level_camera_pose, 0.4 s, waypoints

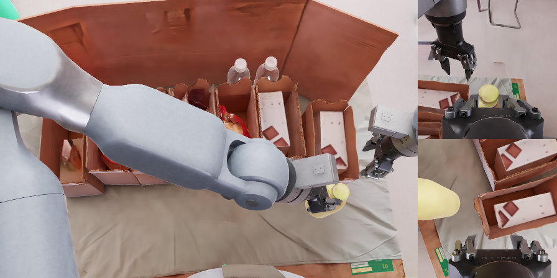R 358 883 230, -8 100 1, 28 1 96, 58. L 260 789 143, 64 76 4, 7 0 -100, 35. Camera 1172, 0 95 31, 100 0 0
R590721308492600501528501596058 L565697286564576504507500400035

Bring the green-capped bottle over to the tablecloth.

R590722309500600500527500596056 L572715280564577504508499400000
